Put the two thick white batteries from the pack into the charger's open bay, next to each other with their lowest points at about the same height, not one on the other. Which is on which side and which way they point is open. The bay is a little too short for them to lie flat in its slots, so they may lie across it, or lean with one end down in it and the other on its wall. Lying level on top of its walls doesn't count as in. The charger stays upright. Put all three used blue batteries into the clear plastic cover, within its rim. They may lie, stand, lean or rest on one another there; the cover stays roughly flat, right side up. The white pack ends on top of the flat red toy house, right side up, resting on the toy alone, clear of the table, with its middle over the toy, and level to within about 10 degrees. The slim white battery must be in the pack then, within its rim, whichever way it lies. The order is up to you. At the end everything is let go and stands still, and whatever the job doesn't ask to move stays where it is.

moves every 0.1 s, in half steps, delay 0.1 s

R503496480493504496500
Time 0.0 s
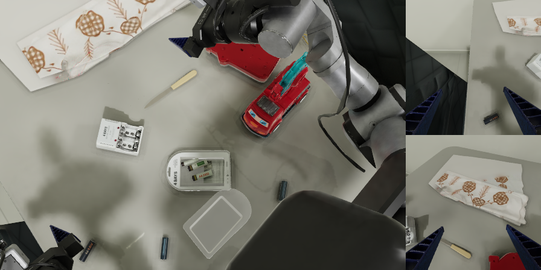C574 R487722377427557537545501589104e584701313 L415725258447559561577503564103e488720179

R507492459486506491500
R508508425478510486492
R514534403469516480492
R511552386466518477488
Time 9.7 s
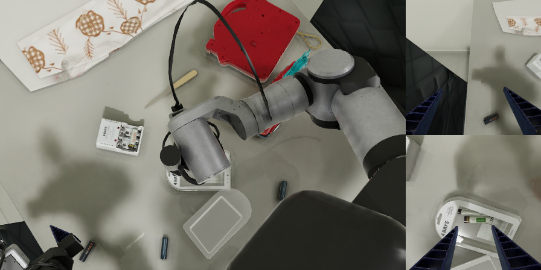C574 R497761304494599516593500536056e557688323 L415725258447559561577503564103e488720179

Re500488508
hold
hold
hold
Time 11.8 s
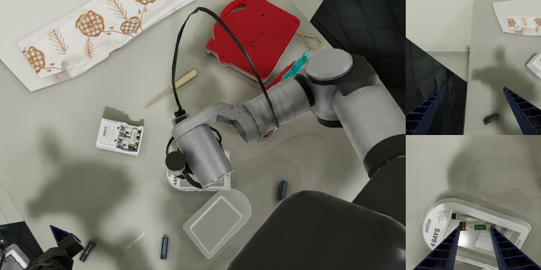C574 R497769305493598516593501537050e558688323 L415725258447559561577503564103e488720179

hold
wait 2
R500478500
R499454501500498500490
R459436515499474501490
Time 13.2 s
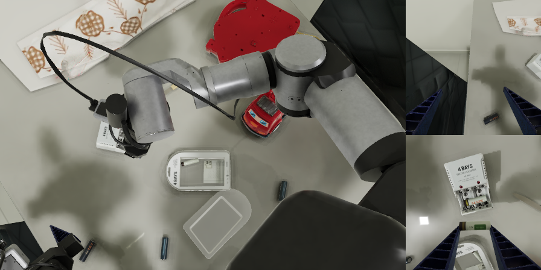C574 R461753319477597505526501597050e538674322 L415725258447559561577503564103e488720179

R455504519504474504490
R479504510501488501490
R493500501
R499496499
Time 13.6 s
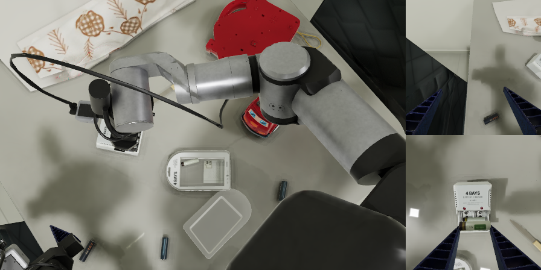C574 R455753321475597504515500599050e533673319 L415725258447559561577503564103e488720179

R499496499
R497496497
R497496497
hold
hold
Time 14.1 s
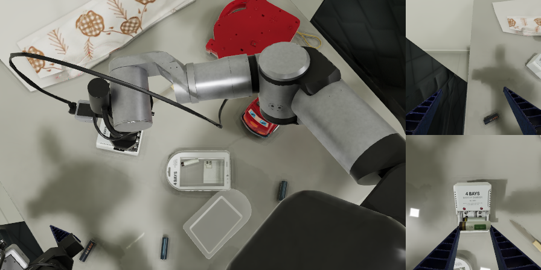C574 R455753321475597504514500599050e533673318 L415725258447559561577503564103e488720179

hold
R499516499
R499528499
R504532501
R504520504
R503516503
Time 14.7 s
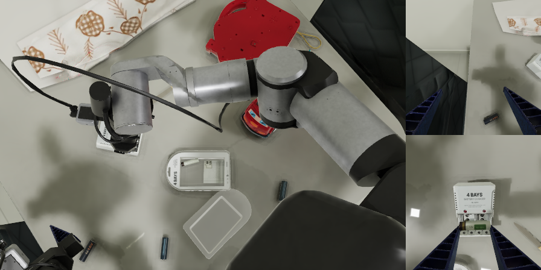C574 R455757321475597503514500599050e532675317 L415725258447559561577503564103e488720179

R500516503
R501520501
R501518501
R503518503
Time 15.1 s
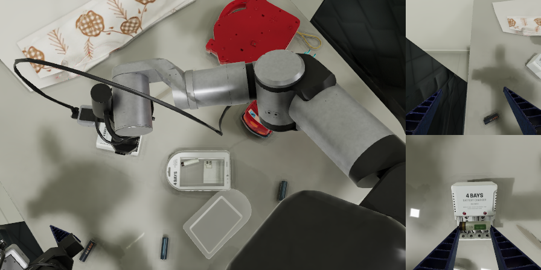C574 R455760321475597503514500599050e532676316 L415725258447559561577503564103e488720179

R503518503501502501490
R503512503
R501506501500500500514
R500502503500500500507
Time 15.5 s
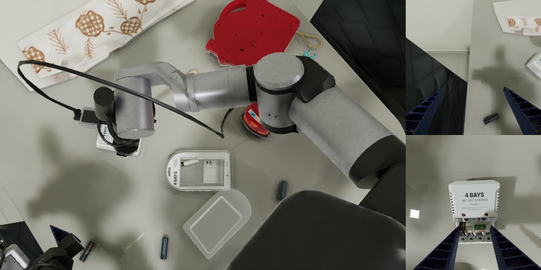C574 R455762321474597504515500599052e532677316 L415725258447559561577503564103e488720179

hold
hold
hold
hold
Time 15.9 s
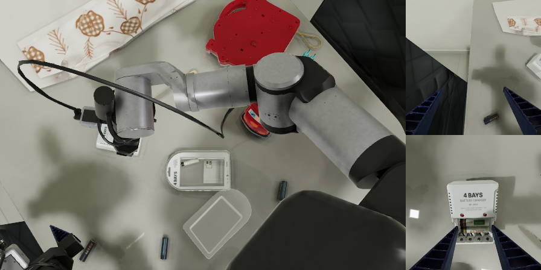C574 R455762321474597504515500599056e533677317 L415725258447559561577503564103e488720179

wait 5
R503476500
R503452500
R548456492501494499492
R595476480500488494492
R630504473500484492486
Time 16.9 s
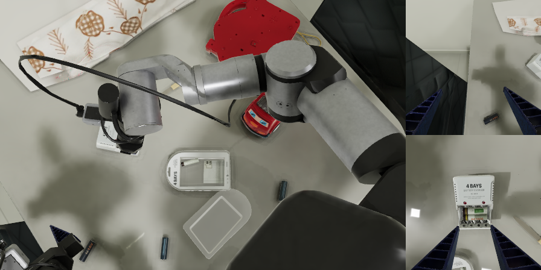C574 R465755320476597503513500599049e541675322 L415725258447559561577503564103e488720179

R633514467500484492490
R633520470500486492487
R623518472499486493492e595512519
R592518480500488494494e572512508
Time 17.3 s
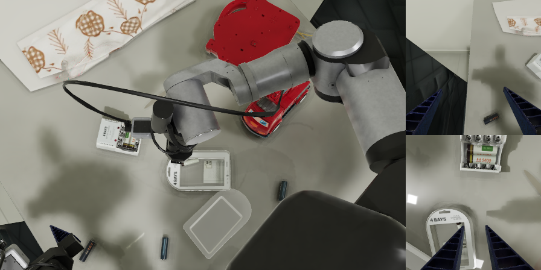C574 R491759314481598500503500600033e559675330 L415725258447559561577503564103e488720179

R562516484500492497500
R530508493
R513504499
hold
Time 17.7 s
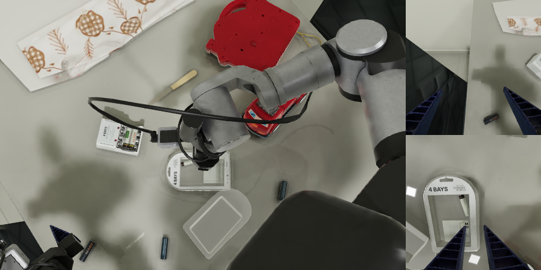C574 R499761312483598499500501600031e567676331 L415725258447559561577503564103e488720179

hold
hold
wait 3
R500510500
R499518499
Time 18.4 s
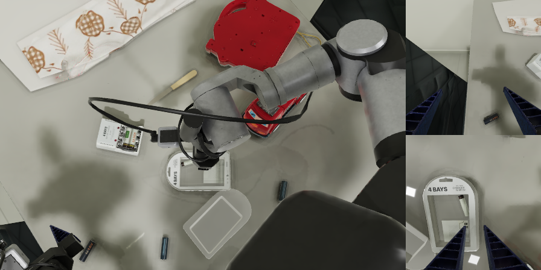C574 R499761312482598500500500600031e567677330 L415725258447559561577503564103e488720179

R500522497
R501512499
R500510500
R500514500
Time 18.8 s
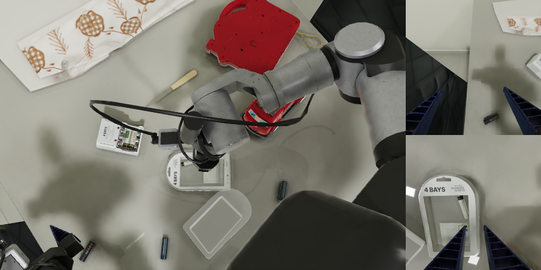C574 R499764312482598500500500600031e567678330 L415725258447559561577503564103e488720179

R500518500
R501516499
R499510499
R499506499500502500470
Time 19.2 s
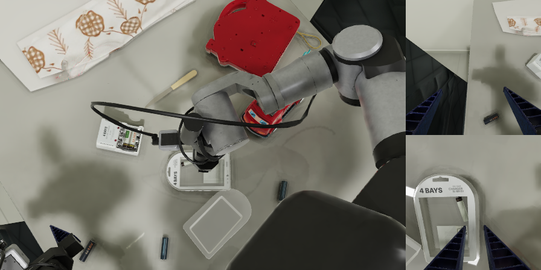C574 R499767312483598500500500600031e567679329 L415725258447559561577503564103e488720179

R499502499500502500470
R501502499499500499483
R501502499499500499486
R500502497500500500486
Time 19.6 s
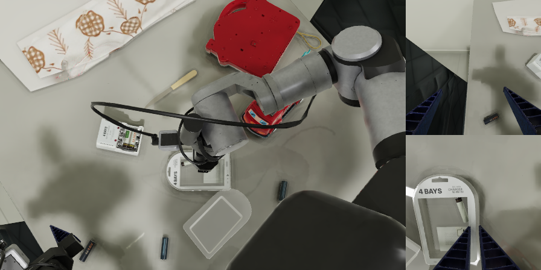C574 R498767312483598500500500600015e567679329 L415725258447559561577503564103e488720179

R500502497500500500486
R501502499
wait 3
R501482499
R501464499
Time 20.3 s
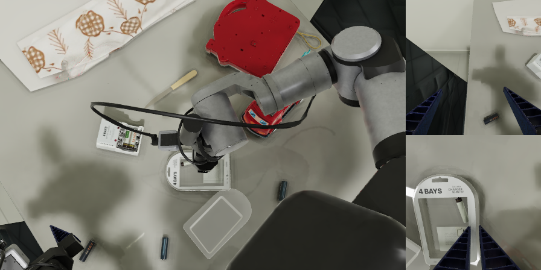C574 R499766311483599499500501600015e567678330 L415725258447559561577503564103e488720179

R497430508501502501490
R496408513
R504394530503508503490
R512390544501516501490
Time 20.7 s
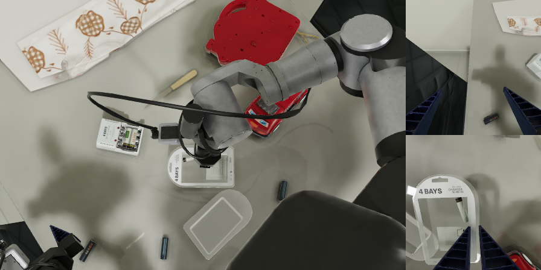C574 R501751313484599500503501600015e570671332 L415725258447559561577503564103e488720179

R523398570501522501490
R530410582501526501490
R540424592503532500490e552456505
R540434598503534500490e551462501
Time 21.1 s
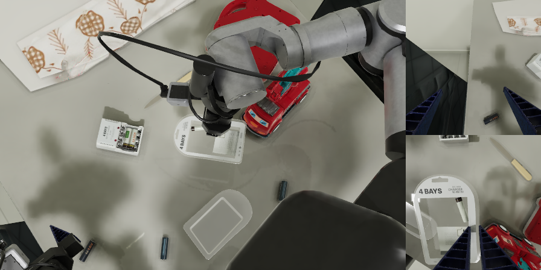C574 R508733328486599502522501598015e578659335 L415725258447559561577503564103e488720179

R544440599501536501490
R547440602501536501490
R548442601503536500490
R548444601503536500490
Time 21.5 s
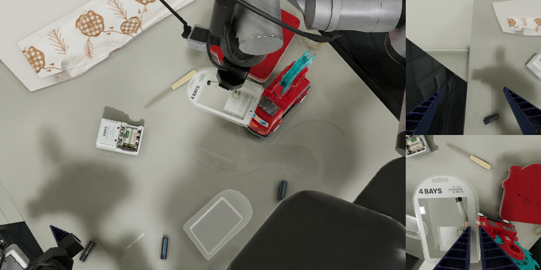C574 R518722348487599506546500589015e586652334 L415725258447559561577503564103e488720179

R548452604501536501490
R550460608503538503490
R553486608503540503490
R553504608503540503490
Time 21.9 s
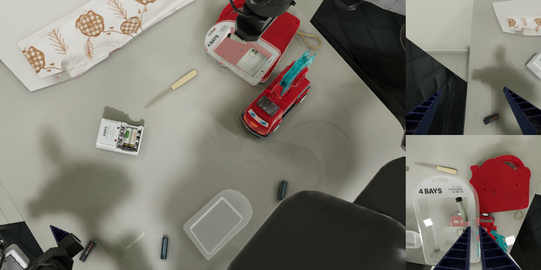C574 R529716369489599510567500574015e589649334 L415725258447559561577503564103e488720179

R550538600503536500490
R544562588503532500490
R536588568501524501490
R531598557501520501490
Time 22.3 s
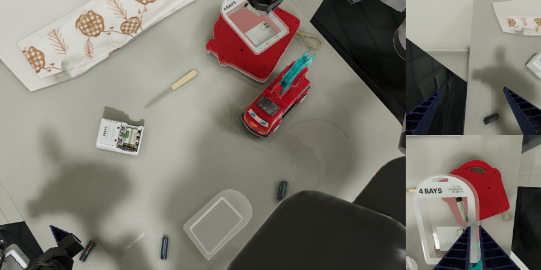C574 R538728387490599514582500557015e587654334 L415725258447559561577503564103e488720179

R522594537500514500490
R515582527501512501490
R508558520501508501490
R507542513
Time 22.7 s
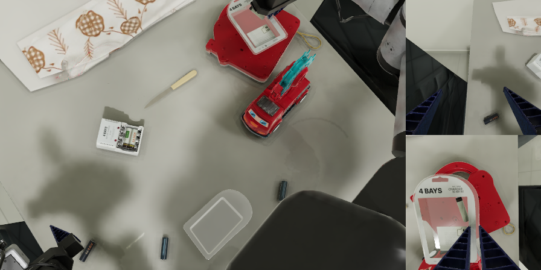C574 R541745392491599514586501550015e583661334 L415725258447559561577503564103e488720179

R501516510
R500504506
R499496504
R497496503
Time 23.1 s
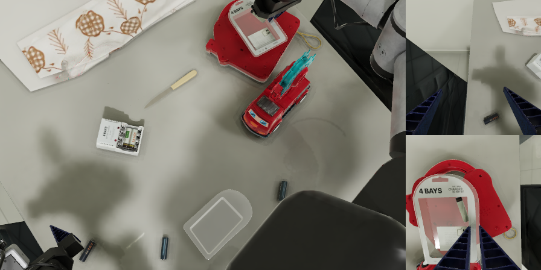C574 R542748393491599514587501550015e581663334 L415725258447559561577503564103e488720179

R497496503
R499496504
R499496504
R497496503
R499496501
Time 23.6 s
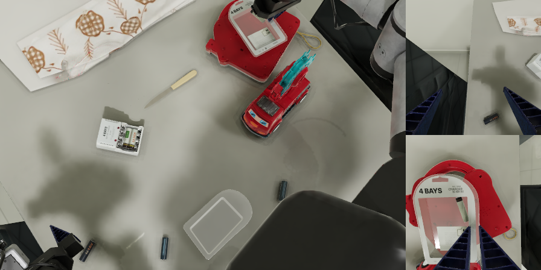C574 R541748393491599514587500550015e581663334 L415725258447559561577503564103e488720179

hold
hold
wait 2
R500510500
R500518500
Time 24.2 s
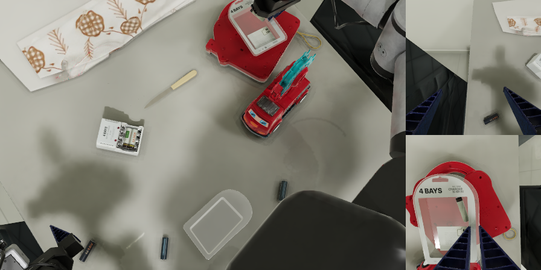C574 R541748393491598515587501550015e581664334 L415725258447559561577503564103e488720179

R501520499
R503512500
R503512500
R500516500
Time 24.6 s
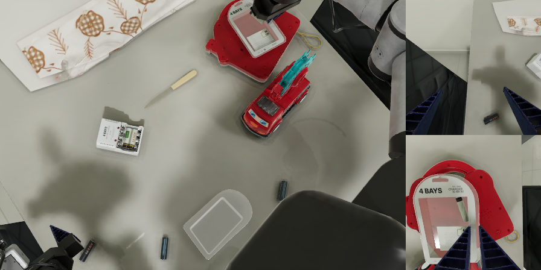C574 R541751393491598515587501550015e581665334 L415725258447559561577503564103e488720179

R501518499
R501516499
R503510500
R501506499500500497515
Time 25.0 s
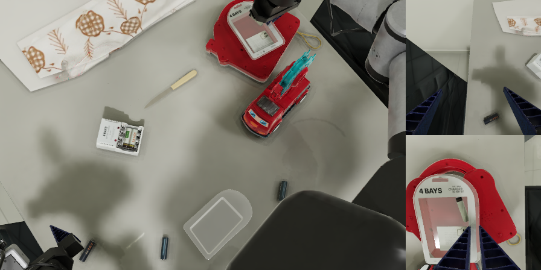C574 R541753393491598515587501550015e580666334 L415725258447559561577503564103e488720179

R503502500501500499515
R500502500500500500513
hold
hold
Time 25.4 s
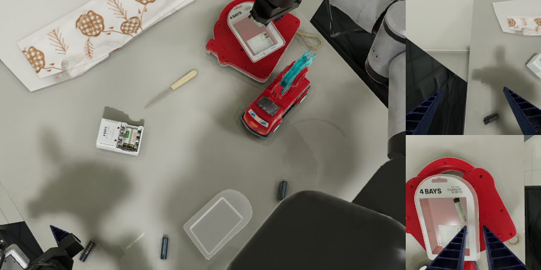C574 R542754394492598515587500550029e580666334 L415725258447559561577503564103e488720179

hold
hold
hold
hold
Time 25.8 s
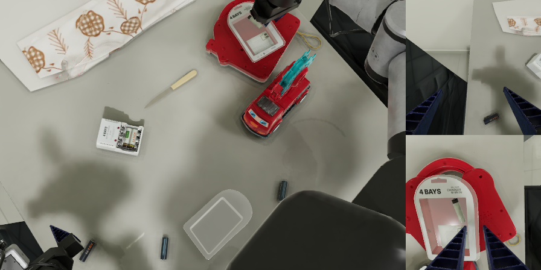C574 R541754393491598515587500550029e580665334 L415725258447559561577503564103e488720179

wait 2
R500478500
R500456500
R499418501
R499394499
R499382479501494499500
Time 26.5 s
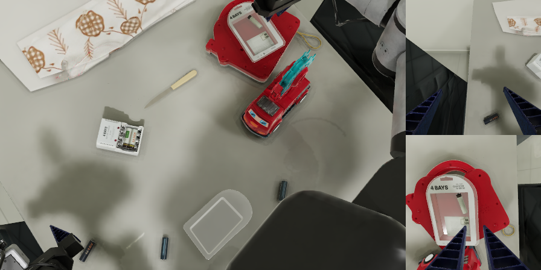C574 R542739393492599514587500550029e584659334 L415725258447559561577503564103e488720179

R499384456499488496500
R501412421499480493506
R502440397499476490506
R508472374494470486508
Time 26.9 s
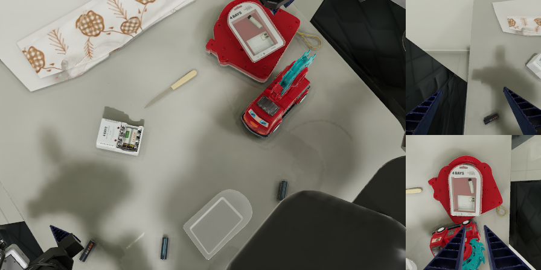C574 R542721378495599512581497559035e593648333 L415725258447559561577503564103e488720179

R508486371494468489505
R510496370494468489508
R508496371494470489506e521484490
R510498370493470487508e511492494
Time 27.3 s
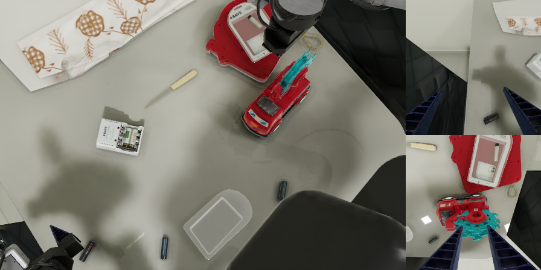C574 R544719351502600507566493575044e599642330 L415725258447559561577503564103e488720179

R508500371492468489506
R510512373493468490508
R508522374493470490505
R508538377492470491507
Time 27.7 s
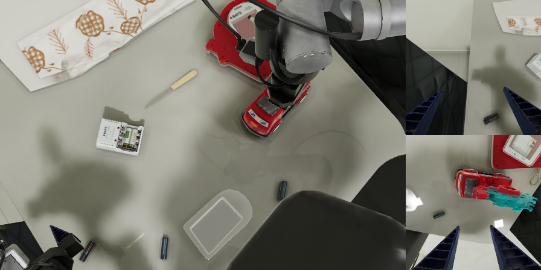C574 R546721325509600502549494587054e598645330 L415725258447559561577503564103e488720179

R507552384492472491500
R510570395492474491505
R507582404492476494500
R509598415493482493500e452580502
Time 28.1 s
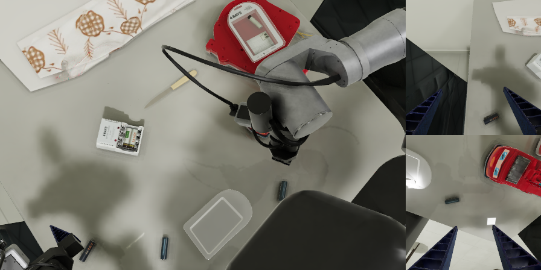C574 R546735304513599499532497595060e590658333 L415725258447559561577503564103e488720179

R511608425493484493500e455580494
R509606444494486494500
R509604455496492496500
R507580470497496497500
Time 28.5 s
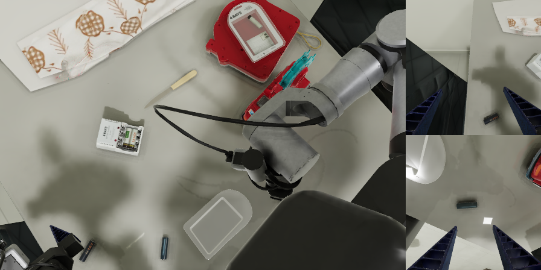C574 R547756292516599498522499597060e583673331 L415725258447559561577503564103e488720179

R507556482497496497500
R503528494
R503510497
Re497492503
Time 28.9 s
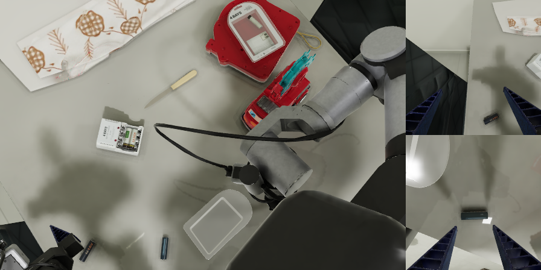C574 R548763289518598497520500598060e581679329 L415725258447559561577503564103e488720179

Re496492504
hold
hold
hold
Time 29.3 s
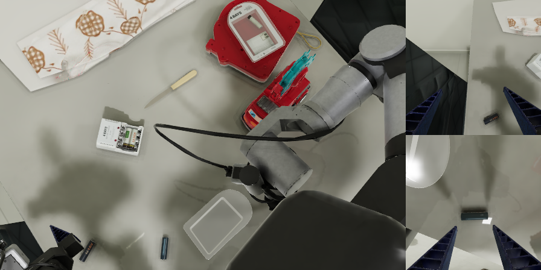C574 R548763289517598497521500598060e581679329 L415725258447559561577503564103e488720179

R499510501
R497518500
R497520500
R499512499
R500510500
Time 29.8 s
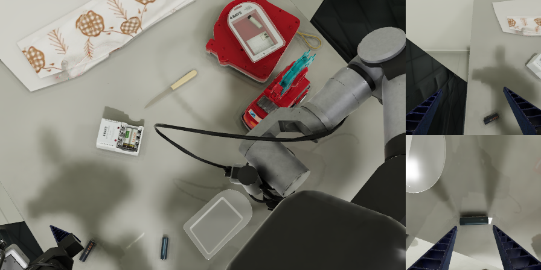C574 R548766290518598497521499598060e581680329 L415725258447559561577503564103e488720179

R499514499
R499516499
R499516499
R499512499
